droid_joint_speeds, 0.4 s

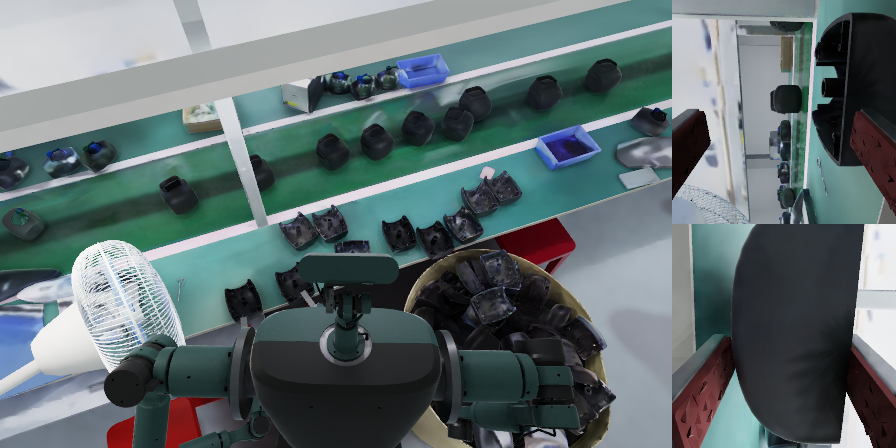R joints 116 -105 11 60 79 42 17, 284 117 45, 79 61 -7, 5 5 100, 44. L joints -58 -82 145 -97 135 81 -28, 182 286 94, 97 26 -5, -5 -3 -100, 62. Camera -103 18 1305, 46 0 -89, 2 -100 0

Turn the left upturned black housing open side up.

[-0.01, -0.01, 0.01, -0.03, -0.04, 0.01, 0.03, 1.00, 0.00, 0.00, 0.00, 0.00, 0.00, 0.00, 0.00, 0.28]
